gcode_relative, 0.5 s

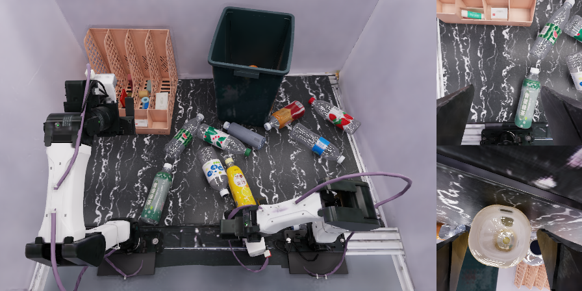R 111 -82 32, 45 -6 -89, -28 94 -21, 88. L 266 307 315, 70 1 -71, 1 -100 0, 88. Camera -178 13 947, 51 0 -86, 0 -100 0

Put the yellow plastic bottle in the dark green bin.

T1 G91 G1 X0.2 Y0.5 Z-0.3 A0.2 B-0.1 C0.0 S15.8
T2 G91 G1 X0.0 Y0.0 Z0.0 A0.0 B0.0 C0.0 S88.6
